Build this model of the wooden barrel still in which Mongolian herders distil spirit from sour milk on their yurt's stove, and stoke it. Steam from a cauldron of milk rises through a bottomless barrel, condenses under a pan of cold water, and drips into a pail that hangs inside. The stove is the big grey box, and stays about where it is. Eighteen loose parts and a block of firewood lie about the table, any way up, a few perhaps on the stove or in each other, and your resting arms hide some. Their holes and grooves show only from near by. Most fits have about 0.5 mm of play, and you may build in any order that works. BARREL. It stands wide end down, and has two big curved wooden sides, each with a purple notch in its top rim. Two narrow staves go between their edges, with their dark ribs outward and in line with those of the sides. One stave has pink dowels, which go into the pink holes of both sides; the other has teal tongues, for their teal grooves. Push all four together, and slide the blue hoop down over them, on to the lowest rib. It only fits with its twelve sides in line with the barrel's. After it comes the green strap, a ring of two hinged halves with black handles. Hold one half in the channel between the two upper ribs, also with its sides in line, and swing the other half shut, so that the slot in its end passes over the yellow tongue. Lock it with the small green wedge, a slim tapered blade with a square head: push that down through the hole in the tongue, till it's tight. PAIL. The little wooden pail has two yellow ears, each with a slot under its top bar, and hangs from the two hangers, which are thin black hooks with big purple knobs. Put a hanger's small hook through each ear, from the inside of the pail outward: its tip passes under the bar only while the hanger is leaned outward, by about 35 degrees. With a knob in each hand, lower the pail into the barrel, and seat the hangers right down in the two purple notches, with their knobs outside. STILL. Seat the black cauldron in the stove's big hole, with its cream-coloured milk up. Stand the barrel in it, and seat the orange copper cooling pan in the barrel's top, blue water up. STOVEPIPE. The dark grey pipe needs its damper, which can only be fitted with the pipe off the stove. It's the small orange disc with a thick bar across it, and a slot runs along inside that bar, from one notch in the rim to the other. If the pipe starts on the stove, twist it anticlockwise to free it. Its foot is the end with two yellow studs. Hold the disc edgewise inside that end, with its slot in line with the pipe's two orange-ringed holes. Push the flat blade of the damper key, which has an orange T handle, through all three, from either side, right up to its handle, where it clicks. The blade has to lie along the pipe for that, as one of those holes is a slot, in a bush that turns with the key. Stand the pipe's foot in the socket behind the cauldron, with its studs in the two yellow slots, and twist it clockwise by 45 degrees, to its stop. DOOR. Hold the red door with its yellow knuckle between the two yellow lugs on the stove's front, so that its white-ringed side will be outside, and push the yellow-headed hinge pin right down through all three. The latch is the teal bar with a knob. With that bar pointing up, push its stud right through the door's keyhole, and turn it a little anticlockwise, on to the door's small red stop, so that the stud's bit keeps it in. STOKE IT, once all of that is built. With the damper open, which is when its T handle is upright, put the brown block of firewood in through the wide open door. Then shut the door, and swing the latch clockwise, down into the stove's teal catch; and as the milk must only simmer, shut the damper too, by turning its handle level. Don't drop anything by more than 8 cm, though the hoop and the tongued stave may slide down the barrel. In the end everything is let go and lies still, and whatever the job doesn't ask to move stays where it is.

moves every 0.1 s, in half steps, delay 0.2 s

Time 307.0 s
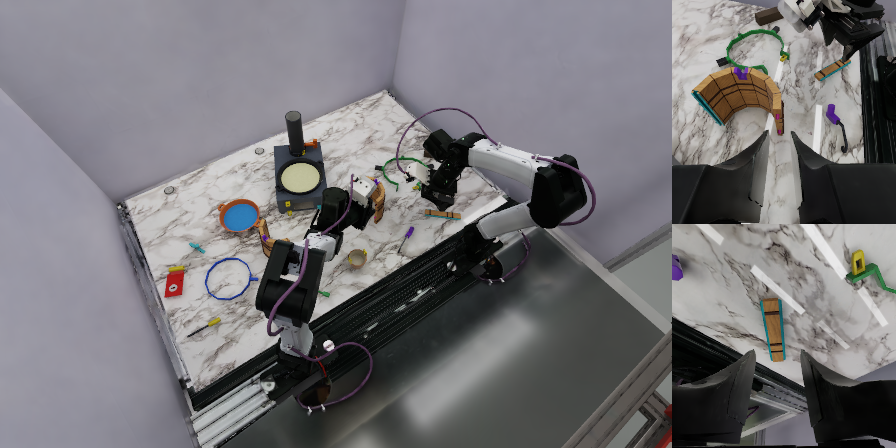C557 R580722409484598507518496598052 L525707394569525568571494430024

R495524486491494506500
R495524486489496504500
R495524486489496504500
R497522488490496503500
R499516492493498502500
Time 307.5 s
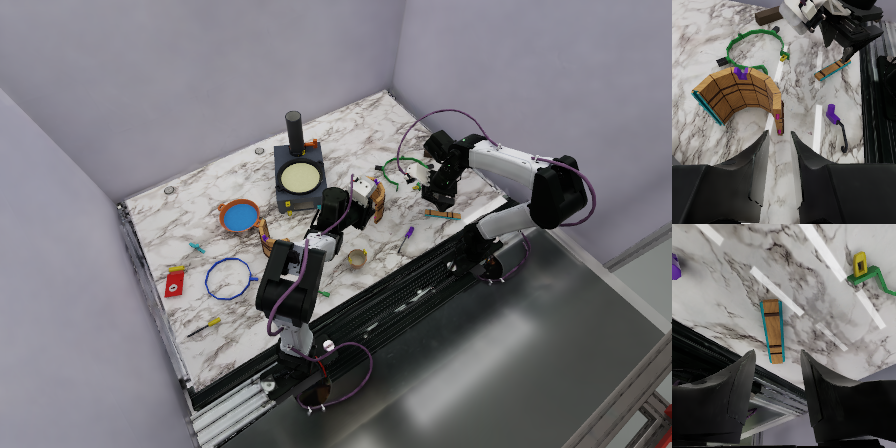C557 R580723409482598506517497599052 L525707394569525568571494430024

R498510496
hold
hold
hold
hold
